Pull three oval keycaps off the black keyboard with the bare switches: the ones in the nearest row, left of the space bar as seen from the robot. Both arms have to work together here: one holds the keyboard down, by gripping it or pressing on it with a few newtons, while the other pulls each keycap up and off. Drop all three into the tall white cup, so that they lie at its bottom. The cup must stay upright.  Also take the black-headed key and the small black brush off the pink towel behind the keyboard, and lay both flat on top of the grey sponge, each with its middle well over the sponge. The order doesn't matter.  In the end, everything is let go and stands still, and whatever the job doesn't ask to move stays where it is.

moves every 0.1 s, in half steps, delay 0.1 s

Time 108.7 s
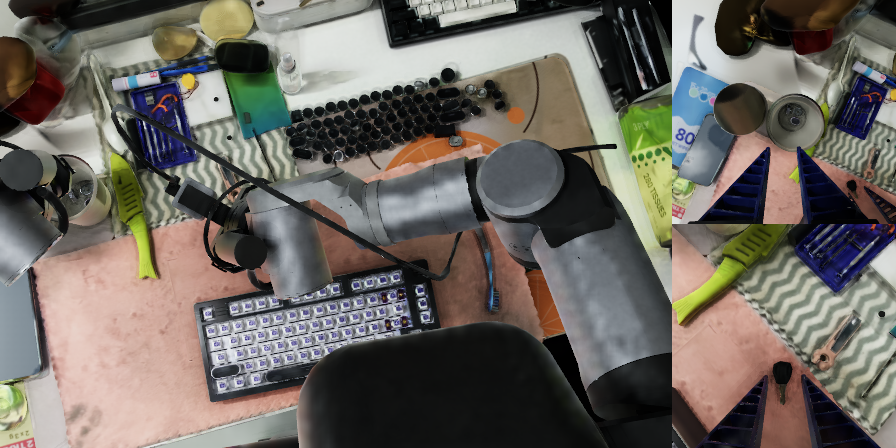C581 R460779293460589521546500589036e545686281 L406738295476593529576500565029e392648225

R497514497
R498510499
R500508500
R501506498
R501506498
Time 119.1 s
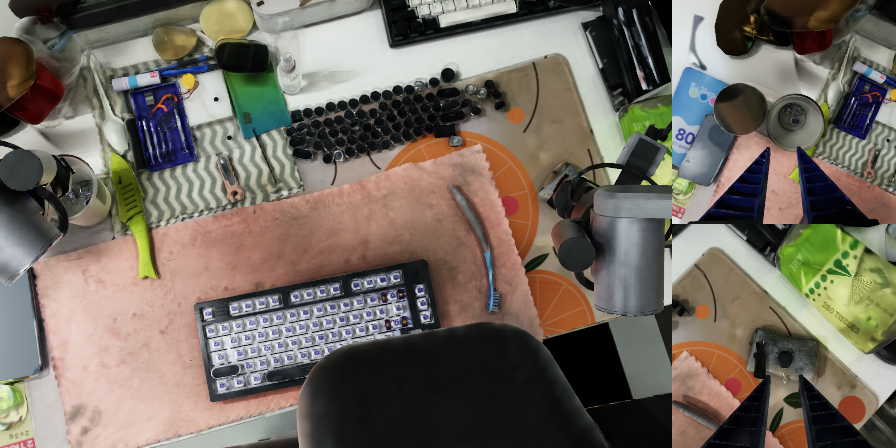C581 R585761298522589540587500452030e623659260 L406738295476593528576500565029e392648225

hold
hold
hold
hold
hold
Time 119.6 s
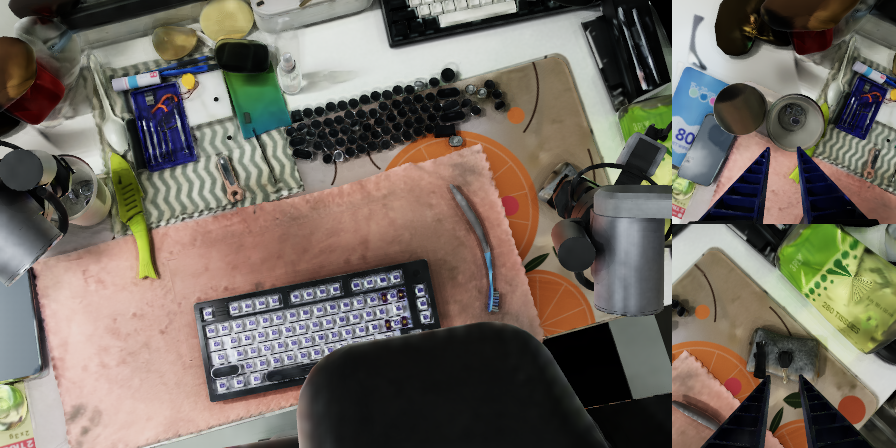C581 R585761298522589540587500452030e623659260 L406738295476593528576500565029e392648225

done
